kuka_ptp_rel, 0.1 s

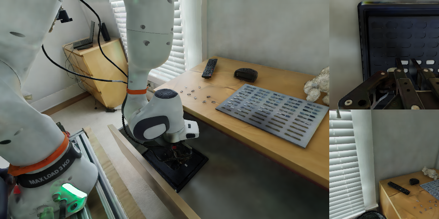R joints -8 48 0 -149 3 197 -16, 338 -60 -189, 0 -2 -100, -8 100 -2, 17. Camera 121 -403 407, 40 69 -60, 79 -60 -16

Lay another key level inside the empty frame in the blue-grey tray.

PTP_REL {A1 0.03, A2 0.03, A3 0.01, A4 -0.02, A5 0.02, A6 0.05, A7 0.02}
GRIP(17.2)
